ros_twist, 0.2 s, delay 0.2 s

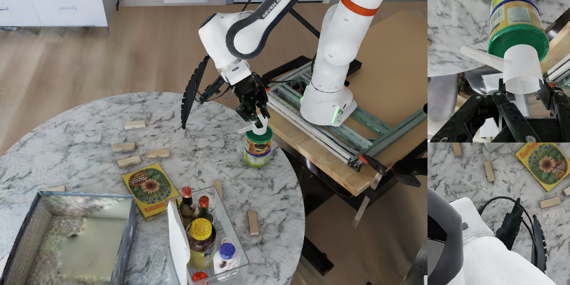R 320 13 181, -20 54 -82, -94 -34 0, 47. Camera 984 607 1018, -42 -54 -73, -78 62 0

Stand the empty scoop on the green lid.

twist: {linear: {x: 0.000, y: 0.001, z: -0.003}, angular: {x: 0.00, y: 0.00, z: 0.00}}
gripper: {position: 0.007}
